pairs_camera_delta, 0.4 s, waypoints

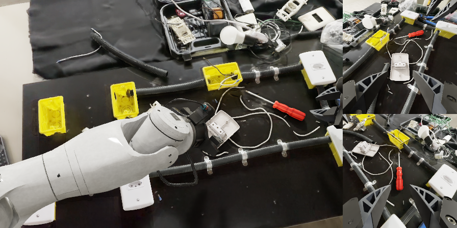R 395 -20 862, -50 6 87, 50 -80 34, 43. L 92 39 820, 45 -2 89, 68 66 -33, 70. Camera 860, 0 -44 -90

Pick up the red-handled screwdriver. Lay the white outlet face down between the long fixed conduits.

done
